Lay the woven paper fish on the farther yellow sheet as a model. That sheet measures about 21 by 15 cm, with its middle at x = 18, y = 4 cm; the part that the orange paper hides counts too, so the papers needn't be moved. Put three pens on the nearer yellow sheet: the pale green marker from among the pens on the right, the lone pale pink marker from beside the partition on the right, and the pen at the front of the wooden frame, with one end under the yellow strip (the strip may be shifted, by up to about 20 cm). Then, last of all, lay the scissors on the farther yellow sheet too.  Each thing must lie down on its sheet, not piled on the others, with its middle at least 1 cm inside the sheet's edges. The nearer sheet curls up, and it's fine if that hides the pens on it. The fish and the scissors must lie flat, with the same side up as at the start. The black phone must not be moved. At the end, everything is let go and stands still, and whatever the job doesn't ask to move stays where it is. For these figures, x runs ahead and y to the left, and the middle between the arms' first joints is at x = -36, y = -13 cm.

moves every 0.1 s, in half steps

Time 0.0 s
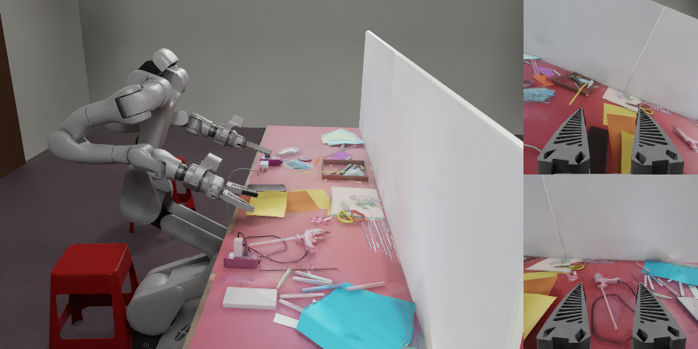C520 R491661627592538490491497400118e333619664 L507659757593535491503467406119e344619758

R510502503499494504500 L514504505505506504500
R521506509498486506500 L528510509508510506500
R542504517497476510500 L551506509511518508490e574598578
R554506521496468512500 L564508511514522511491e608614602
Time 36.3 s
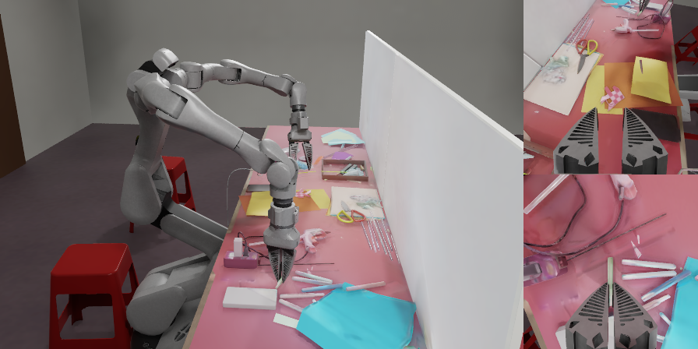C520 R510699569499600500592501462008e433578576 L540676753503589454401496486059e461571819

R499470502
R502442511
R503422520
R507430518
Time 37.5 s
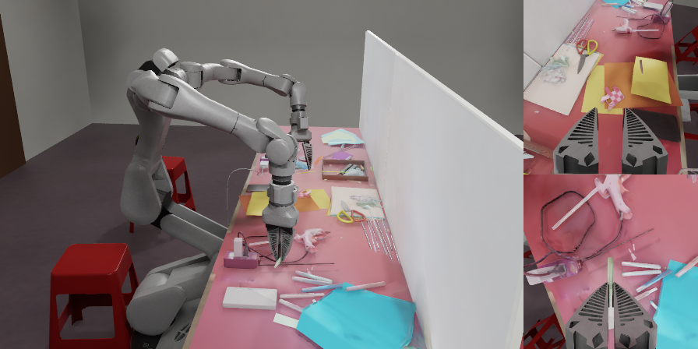C520 R509684572499600500592501461008e429572575 L540676753503589454401496486059e461571819

hold
hold
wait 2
R496500525
R494502548500498500493
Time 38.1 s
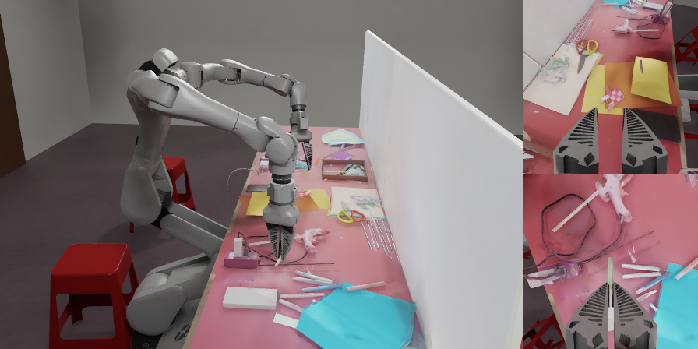C520 R509684575500600500592500462008e430572576 L540676753503589454401496486059e461571819

R486502588502494501493
R482502617499492502493
R481500634499490502493
R478502634499490502493
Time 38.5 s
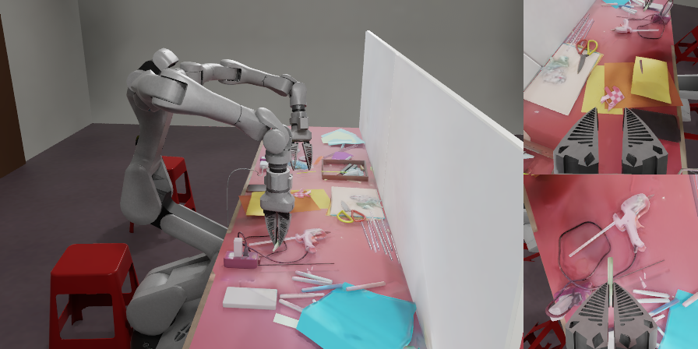C520 R508683599501600501594500467008e433569577 L540676753503589454401496486059e461571819

R471510634499490502493
R467514633498490503493
R465514632498490506493
R464516631498490506493e578522536
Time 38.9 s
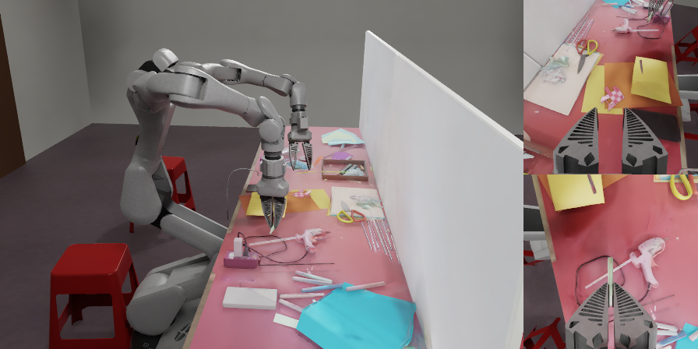C520 R506682627502600502596499473008e445568582 L540676753503589454401496486059e461571819

R465518629496488505493e582532544
R456524627497490508494
R458522629498490506493
R462520629496488505493
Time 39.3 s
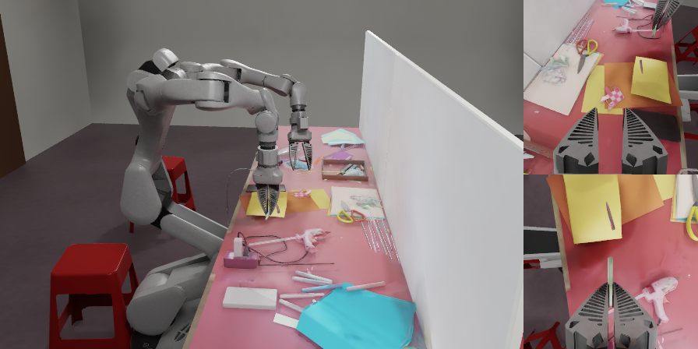C520 R502683655501600502598499479008e461573594 L540676753503589454401496486059e461571819

R465520629496488505493e586524595
R466518630496488505494e579520608
R477512633497488500494
R476512635497488500494
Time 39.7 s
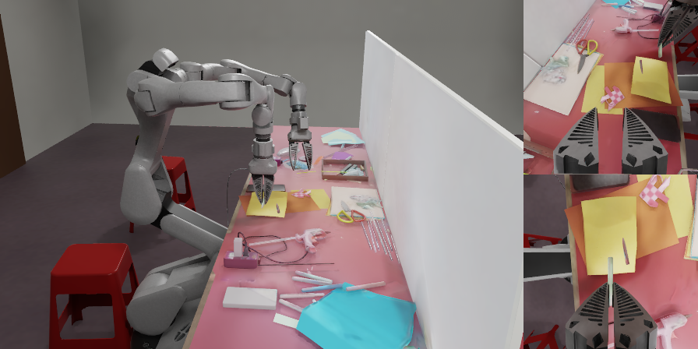C520 R498684682501600501599499486008e476577614 L540676753503589454401496486059e461571819

R473522622498488503493
R474528613498488503494e533500613
R480550573499494502493e518502576
R494564541
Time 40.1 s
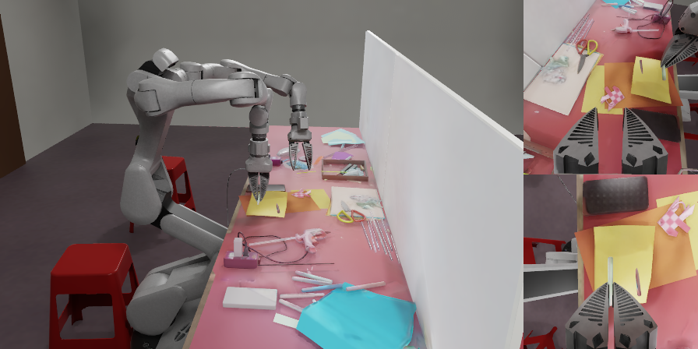C520 R494691700500600500600500491008e482579632 L540676753503589454401496486059e461571819

R498550513
R494538505
R496520499499498502520e501486508
R497512498499498502520e502478507
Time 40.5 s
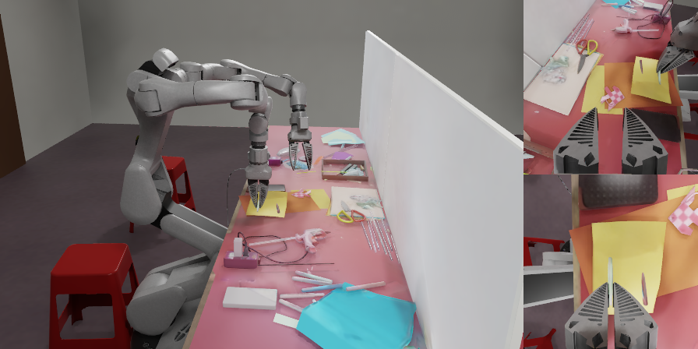C520 R493697701499600500600501492016e482581634 L540676753503589454401496486059e461571819

R503498502500500500517
hold
R498502496
R498502496
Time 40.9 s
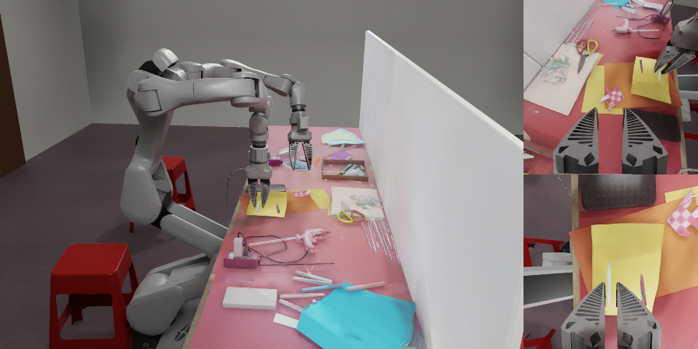C520 R494697702499600500600501491025e482579635 L540676753503589454401496486059e461571819

hold
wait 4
R500476500
R500454500
R516428469504506495500
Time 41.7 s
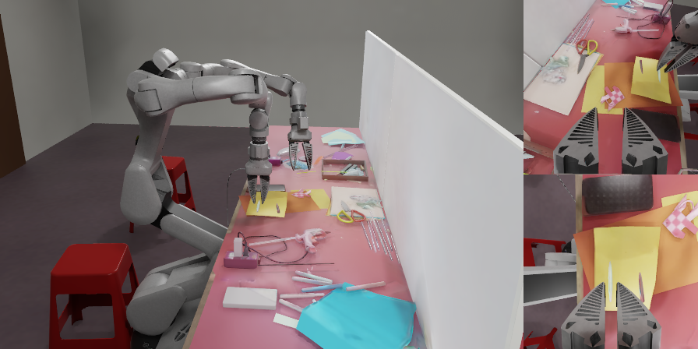C520 R493691701499600501600501491025e481575632 L540676753503589454401496486059e461571819

R528416436505514494500e475410423
R552442399508524489500e457426382
R567468385515530484500
R565488374516534485500
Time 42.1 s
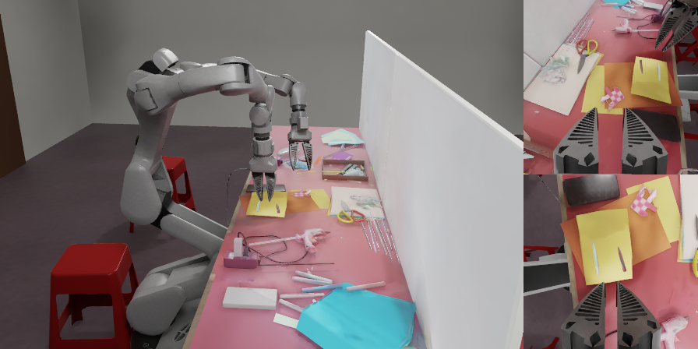C520 R502683681506600506597496475025e473566611 L540676753503589454401496486059e461571819

R562490372515534486500
R561492373515534486500
R558492374515534486500
R558492374515534486500
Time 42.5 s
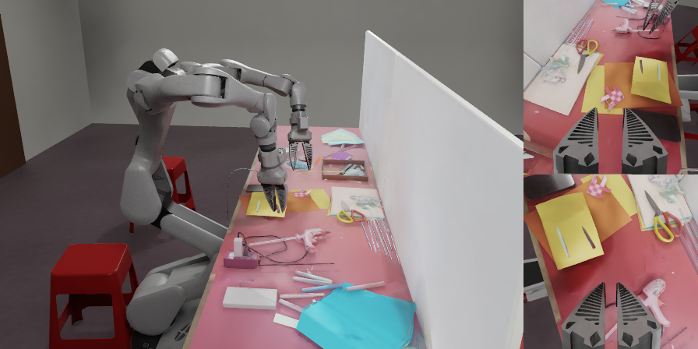C520 R513682656517598513588491454025e454570588 L540676753503589454401496486059e461571819

R558492374515534486500
R558492374515534486500
R559492372515534486500e398552455
R559494369515534486505e407552467
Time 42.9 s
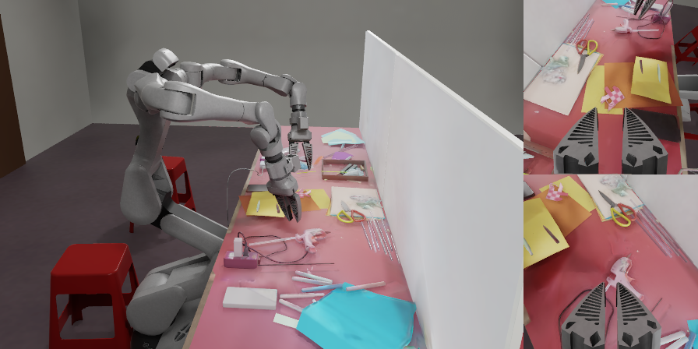C520 R525680631530594518575488435026e435578577 L540676753503589454401496486059e461571819

R549506366516534489505
R548506368514534488500
R552502366514534488500
R550504367514532488500
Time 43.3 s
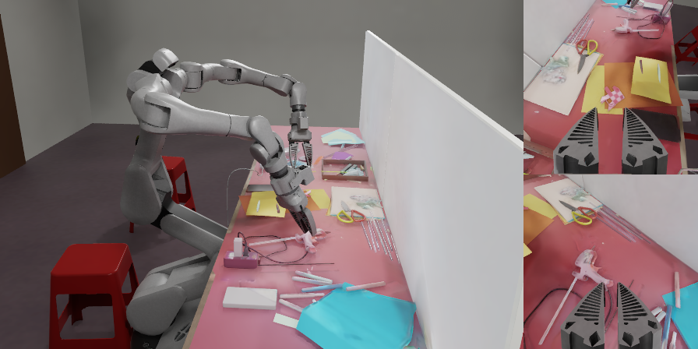C520 R536680605542589519557491418028e424584574 L540676753503589454401496486059e461571819

R550506365512532487500
R550506365512532487500
R550504367513532490500
R552502369513532490500
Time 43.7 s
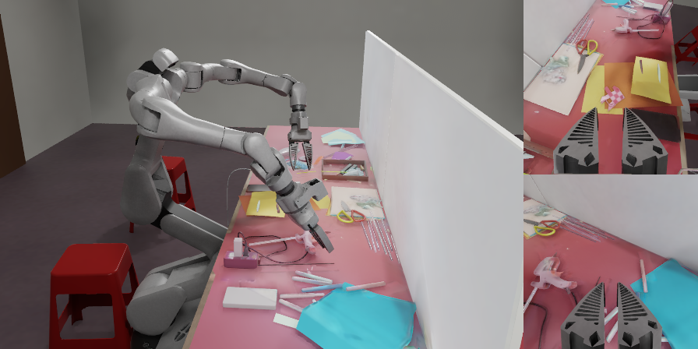C520 R547679579553583517537495407028e422587574 L540676753503589454401496486059e461571819

R554504370514532488500
R559526392510528490500
R564548416508522493500
R549556462504510498500e560538520
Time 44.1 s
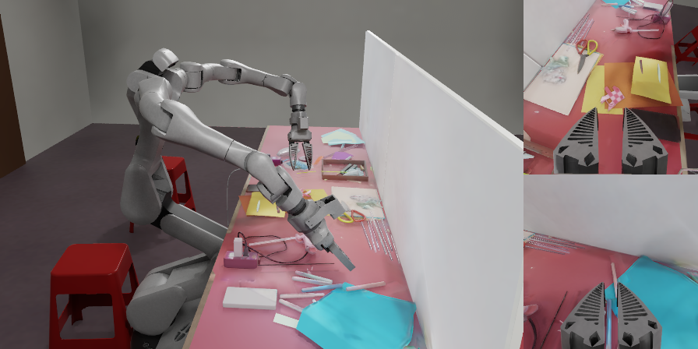C520 R560682559562577512519500402028e431590576 L540676753503589454401496486059e461571819

R530554493e544536518
R502548507
R496524505
R500506503
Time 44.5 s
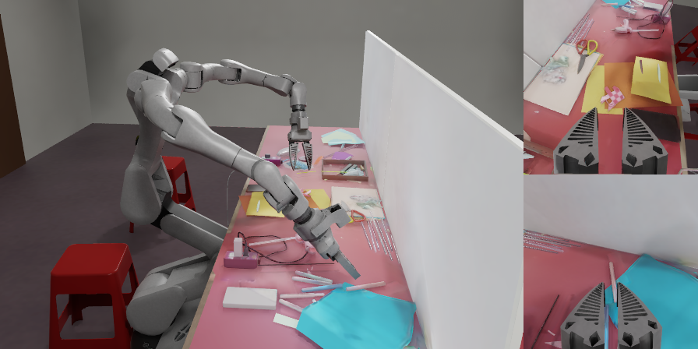C520 R562688559561578512519500402028e436593578 L540676753503589454401496486059e461571819

R499504502
R499504502
hold
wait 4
R509510494
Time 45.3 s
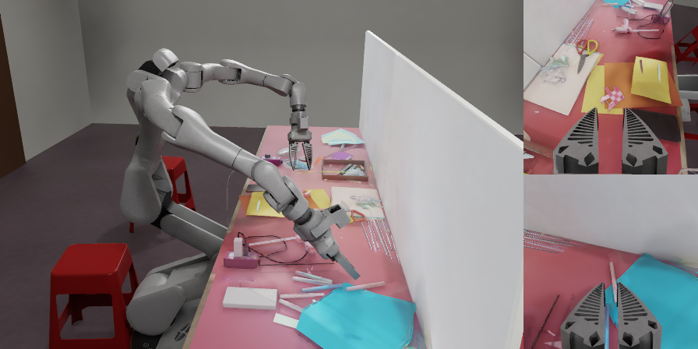C520 R563688559561578512519501402028e437594579 L540676753503589454401496486059e461571819

R518520489
R525532494
R527538501497498500500
R522532504
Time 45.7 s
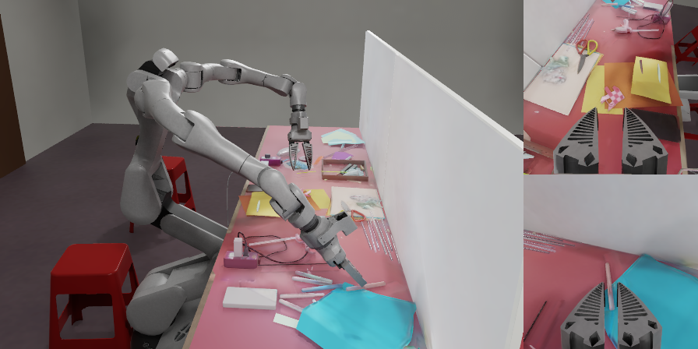C520 R567693557562578512519500402028e442598582 L540676753503589454401496486059e461571819

R515524506
R509518504
R506514505
R505510504
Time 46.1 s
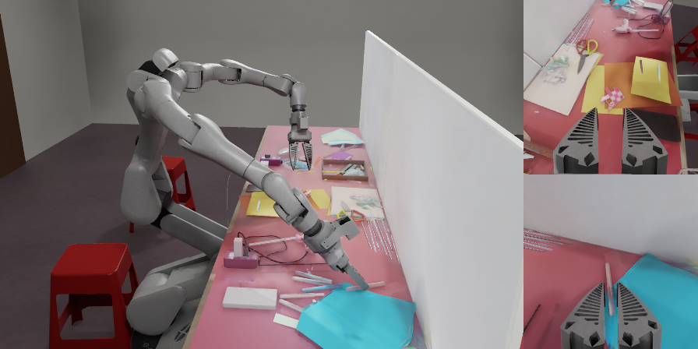C520 R569697558561578512519499402028e446601585 L540676753503589454401496486059e461571819

R505506504
R503504502502500501489
R503504502502500501489
R502504501500500500477
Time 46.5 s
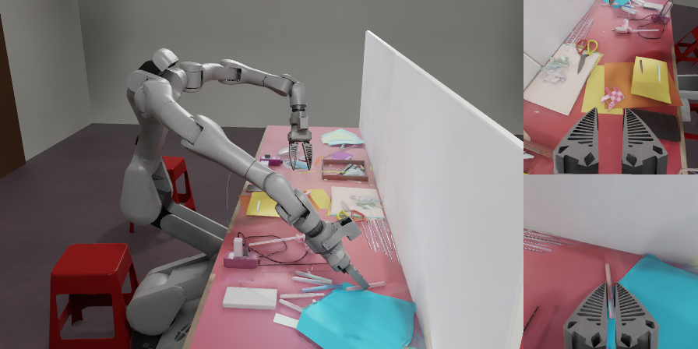C520 R570697558561578512519500402013e447602586 L540676753503589454401496486059e461571819

R500502503500500500484
R499486502500500500491
R497470500500500500491
R496440505500500500491
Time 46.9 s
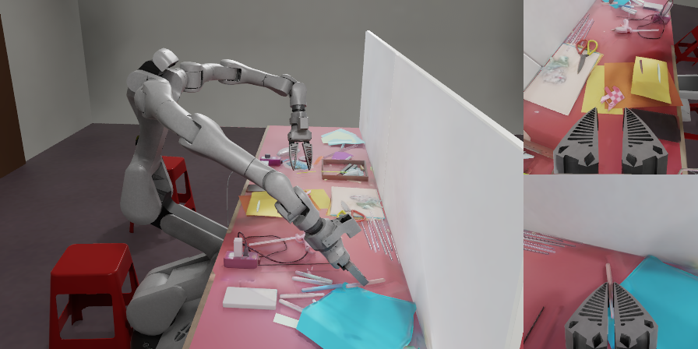C520 R570694560561578513520501402010e445599584 L540676753503589454401496486060e461571819

R493420510
R494426508
R496444502
R498472496
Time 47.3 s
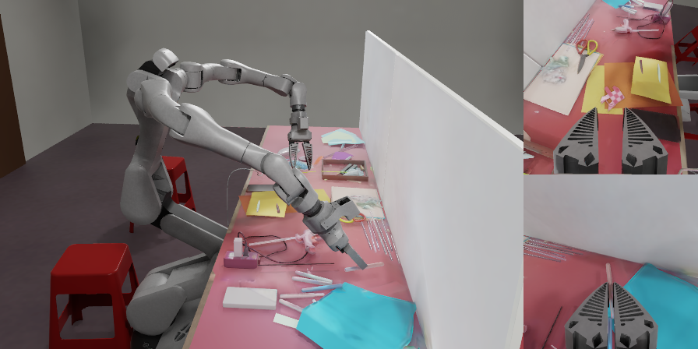C520 R569683563562578513520501402010e441592580 L540676753503589454401496486060e461571819

R499488494
R498498493
R496500495
R496500495
R498500493
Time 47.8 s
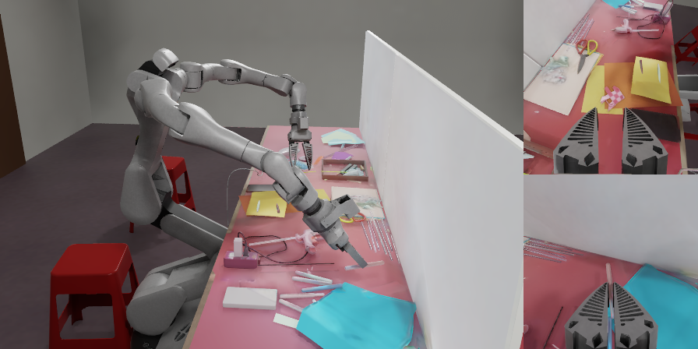C520 R569682562561578513520501402010e441592580 L540676753503589454401496486060e461571819

R499498494
hold
hold
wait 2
R490500523500494500491
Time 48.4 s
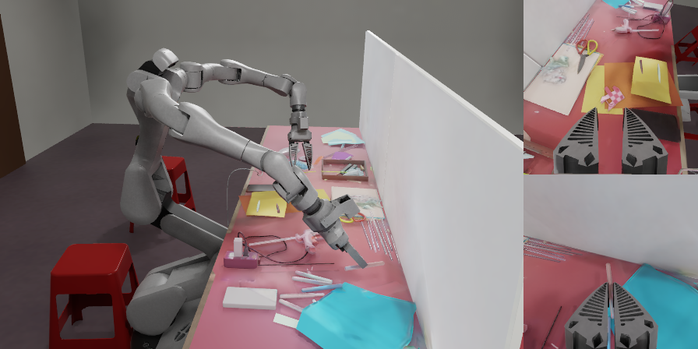C520 R568682562561578513520500402010e440591580 L540676753503589454401496486060e461571819

R481500545500488500491
R464500578500480500491
R454498601498474499491
R448494619501472498491
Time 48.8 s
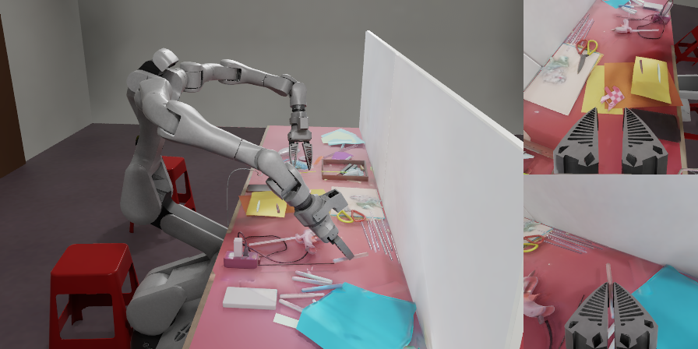C520 R560683579558579522535500406010e433590577 L540676753503589454401496486060e461571819

R448492621502470497491
R447494623501470498491
R447496626501470498491
R445496626501470498491e469510494
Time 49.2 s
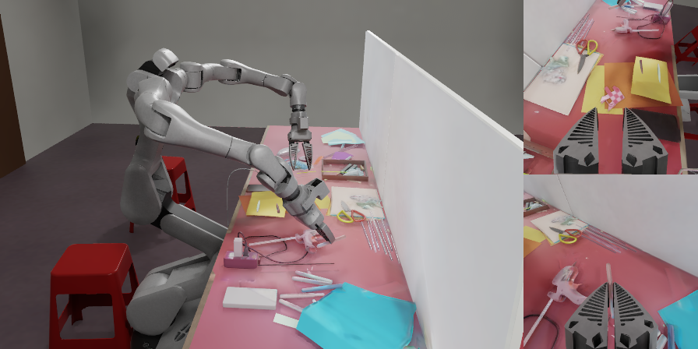C520 R550682604553578534555499416010e425589575 L540676753503589454401496486060e461571819

R444498623501470498491e475512496
R433512625500470503491
R432512626500468503491 Le502488497
R436506627502468501491 Le504488498
